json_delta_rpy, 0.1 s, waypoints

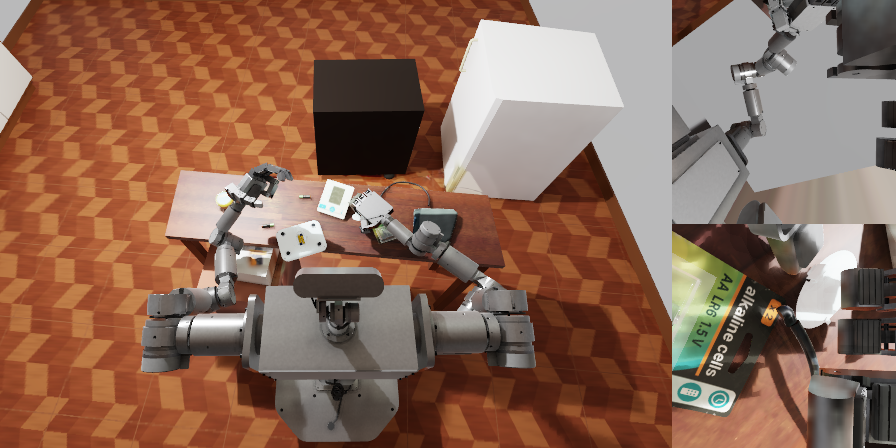R 521 -109 23, 11 7 -99, -97 -20 -13, 23, tips -60 -74 130, -63 -102 126, -39 -119 126, -6 -90 64. L 474 214 272, -72 -64 28, 68 -73 9, 89, tips -60 65 140, -78 164 130, -57 192 129, -11 105 33. Camera -151 7 1247, 46 -1 -89, -1 -100 0

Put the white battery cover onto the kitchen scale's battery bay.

{"right": {"position": {"x": 1.3, "y": -0.4, "z": -3.8}, "grip": 0.20, "thumb": {"thumb_x": 0.0, "thumb_y": -0.1, "thumb_z": -0.1}, "index": {"index_x": 0.1, "index_y": 0.1, "index_z": -0.1}, "middle": {"middle_x": 0.1, "middle_y": 0.1, "middle_z": -0.1}, "ring": {"ring_x": 0.0, "ring_y": 0.1, "ring_z": -0.2}}, "left": {"position": {"x": 0.8, "y": -0.8, "z": -0.6}, "rotation": {"roll": 0.4, "pitch": 0.0, "yaw": 0.2}, "grip": 0.70, "thumb": {"thumb_x": 0.6, "thumb_y": 0.6, "thumb_z": -0.5}, "middle": {"middle_x": -0.2, "middle_y": 0.3, "middle_z": -0.1}, "ring": {"ring_x": -0.1, "ring_y": 0.0, "ring_z": -0.2}}}
